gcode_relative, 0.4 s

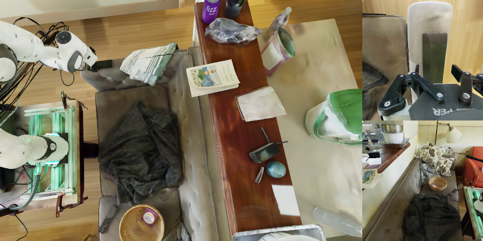R 222 524 299, 1 17 -98, 0 98 17, 74. Camera 681 -138 1354, 3 21 -98, 99 -13 0

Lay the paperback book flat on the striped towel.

G91 G1 X18.7 Y-10.2 Z74.4 A0.4 B0.4 C-0.6 S87.6
